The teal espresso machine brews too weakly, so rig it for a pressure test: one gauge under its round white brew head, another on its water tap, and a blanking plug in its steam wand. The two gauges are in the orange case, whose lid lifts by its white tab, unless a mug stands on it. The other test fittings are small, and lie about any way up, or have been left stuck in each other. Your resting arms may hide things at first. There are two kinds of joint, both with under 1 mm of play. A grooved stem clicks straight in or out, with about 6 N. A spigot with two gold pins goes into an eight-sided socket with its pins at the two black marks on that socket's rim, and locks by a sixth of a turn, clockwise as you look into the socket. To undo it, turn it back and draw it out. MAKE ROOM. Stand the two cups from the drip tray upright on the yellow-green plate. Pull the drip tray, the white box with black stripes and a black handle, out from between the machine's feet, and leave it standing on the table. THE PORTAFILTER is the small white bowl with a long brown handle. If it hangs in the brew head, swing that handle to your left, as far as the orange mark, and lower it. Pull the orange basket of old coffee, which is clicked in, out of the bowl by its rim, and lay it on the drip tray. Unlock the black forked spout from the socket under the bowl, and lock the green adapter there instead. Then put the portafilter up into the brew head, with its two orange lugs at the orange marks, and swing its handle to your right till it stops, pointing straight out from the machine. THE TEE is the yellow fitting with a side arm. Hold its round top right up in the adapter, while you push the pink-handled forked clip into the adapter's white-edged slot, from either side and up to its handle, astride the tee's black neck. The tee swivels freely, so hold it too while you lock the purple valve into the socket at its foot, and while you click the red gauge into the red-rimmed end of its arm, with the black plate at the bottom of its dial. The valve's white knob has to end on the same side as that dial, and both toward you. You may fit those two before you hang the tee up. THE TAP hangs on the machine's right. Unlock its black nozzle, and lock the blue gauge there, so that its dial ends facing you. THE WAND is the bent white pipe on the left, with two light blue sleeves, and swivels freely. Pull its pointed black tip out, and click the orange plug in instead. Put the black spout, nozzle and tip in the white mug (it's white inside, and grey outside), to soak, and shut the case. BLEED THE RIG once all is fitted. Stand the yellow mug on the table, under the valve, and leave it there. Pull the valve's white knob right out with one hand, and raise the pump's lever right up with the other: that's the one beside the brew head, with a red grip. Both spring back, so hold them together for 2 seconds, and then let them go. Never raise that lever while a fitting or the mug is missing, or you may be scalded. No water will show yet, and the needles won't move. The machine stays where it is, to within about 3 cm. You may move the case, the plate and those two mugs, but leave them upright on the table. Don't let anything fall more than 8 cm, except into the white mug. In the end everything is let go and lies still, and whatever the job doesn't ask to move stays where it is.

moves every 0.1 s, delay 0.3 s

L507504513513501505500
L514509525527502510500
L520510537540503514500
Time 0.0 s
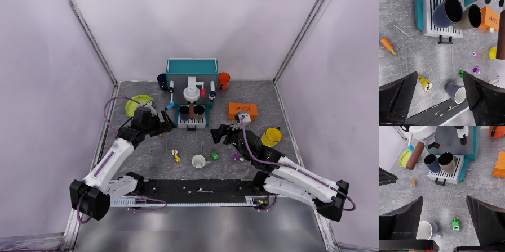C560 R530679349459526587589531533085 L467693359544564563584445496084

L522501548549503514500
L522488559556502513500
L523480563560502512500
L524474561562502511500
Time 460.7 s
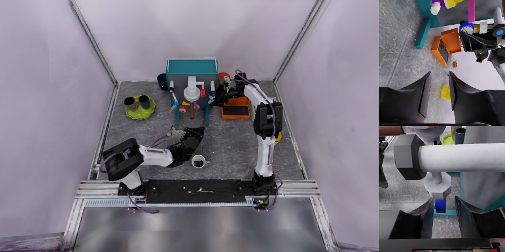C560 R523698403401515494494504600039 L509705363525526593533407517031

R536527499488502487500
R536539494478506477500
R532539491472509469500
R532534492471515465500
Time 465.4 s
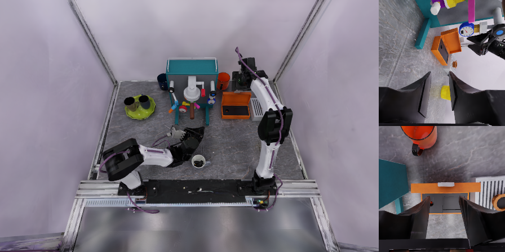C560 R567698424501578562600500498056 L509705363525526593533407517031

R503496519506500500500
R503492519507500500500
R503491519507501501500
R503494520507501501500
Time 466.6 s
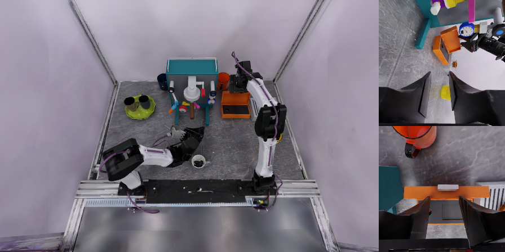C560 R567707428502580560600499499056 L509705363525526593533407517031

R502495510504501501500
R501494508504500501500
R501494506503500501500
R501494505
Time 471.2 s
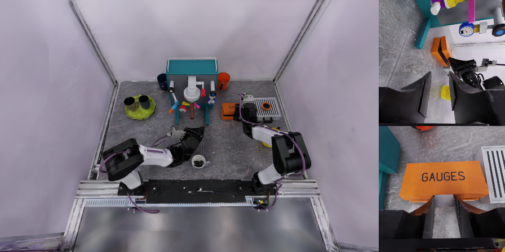C560 R568717397501546589600501499036 L509705363525526593533407517031

R498519498503501499500
R498520498
R498520498501500499500
R498521497
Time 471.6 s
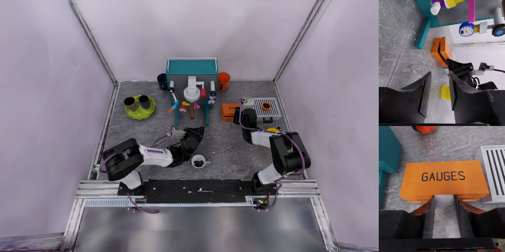C560 R568719395501539592600501499036 L509705363525526593533407517031

R498521497500500499500
R498520497
R498517498
R498515499497500499500
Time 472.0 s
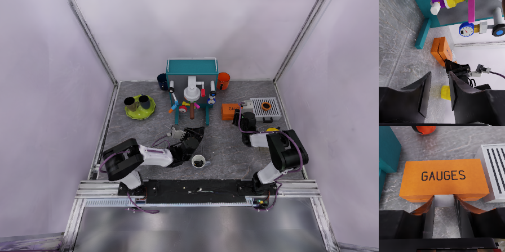C560 R568721395501535594600501499036 L509705363525526593533407517031

R498513499497500499500
R498513499497500499500
R498513499497500499500
R498513499496500499500
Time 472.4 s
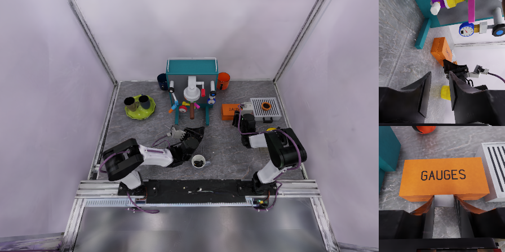C560 R567723394501533594600501499036 L509705363525526593533407517032

R498513498496500499500
R498513498496500499500
R499508498497500500520
R500503499499500500520
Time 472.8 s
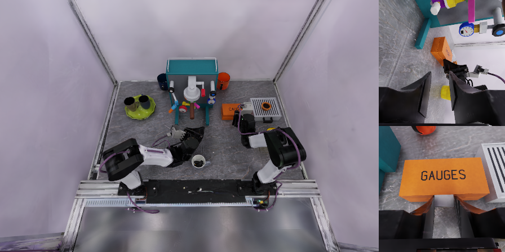C560 R567723395501533595600501498036 L509705363525526593533407517031

R500501499500500500516
R499498500
R499497501
R499496502
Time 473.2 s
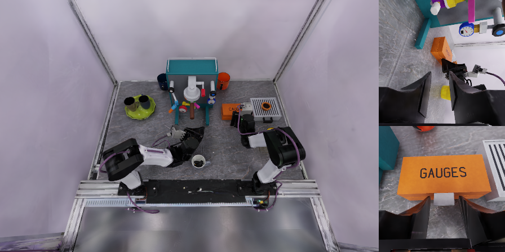C560 R567724394501534594600500498055 L509705363525526593533407517031

R499495502
R499495502
R499495502
R499495502
R499495502
R499496502
R499496502
R500497501
R500498501
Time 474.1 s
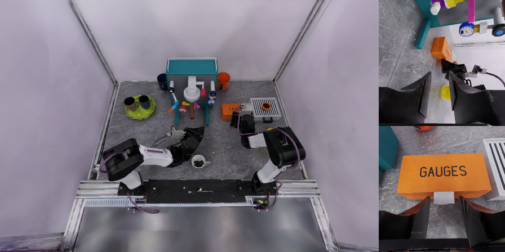C560 R567725394501534594600500499055 L509705363525526593533407517031

R501498501
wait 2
R500491493
R500484485
R505477475499500500500
R511477468496500499500
R527485460490501497500
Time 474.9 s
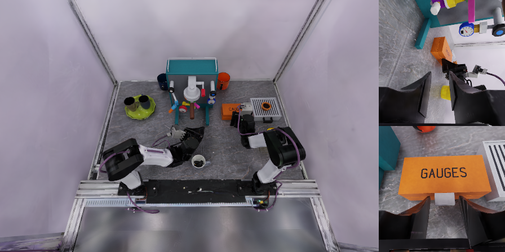C560 R567723394501533595600501499055 L509705363525526593533407517031

R541494455484501494500
R550506448478500492500
R550513443474498492500
R544521440468494493500
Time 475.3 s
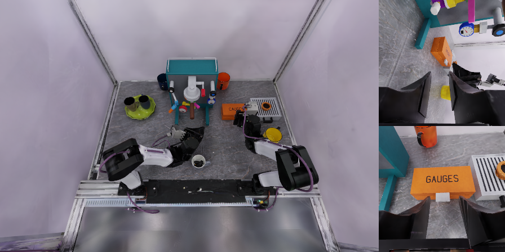C560 R570708387502526596600502498055 L509705363525526593533407517031

R540522440465492495500
R530524441461490502500
R521531439457489510500
R504531452465488511500
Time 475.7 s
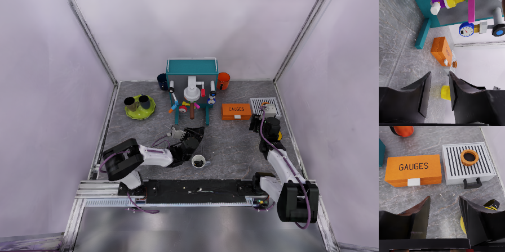C560 R592704372511542590599493491055 L509705363525526593533407517032

R491528465475489510500
R482520477485490508500
R484510486492492506500
R488504492496494504500
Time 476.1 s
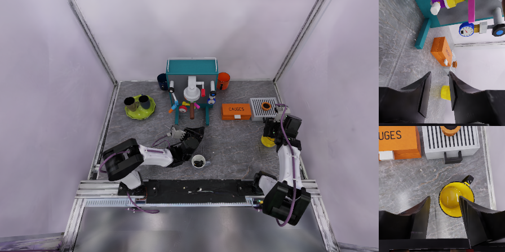C560 R602707360509564576600495492055 L509705363525526593533407517032

R491502494497495503500
R493501496498496502500
R496499498499498502500
R499497500
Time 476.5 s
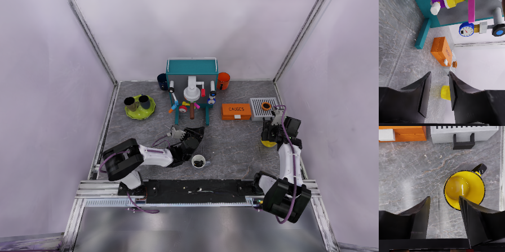C560 R598711357502571570600499498055 L509705363525526593533407517032

R501497501
R502498501
R502500501
hold
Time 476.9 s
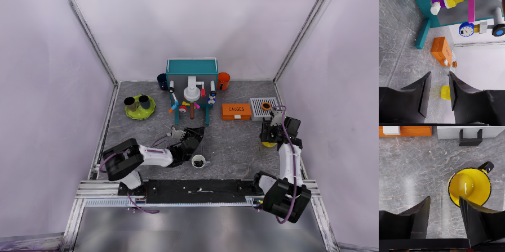C560 R597711356498572569600501502055 L509705363525526593533407517032

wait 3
R504507504500500499471
R506513507500500499471
R507517509500500499479
R507519508
